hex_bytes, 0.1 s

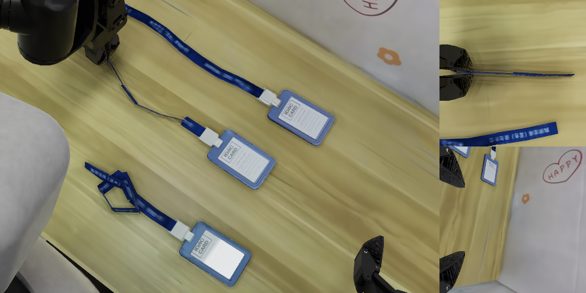R 260 731 89, 29 61 74, 93 0 -37, 92. L -217 928 468, -13 99 3, 64 6 77, 2. Camera 946, 0 95 30, 100 0 0

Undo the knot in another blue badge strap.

80080080080080080000081B81780D800800800FFF
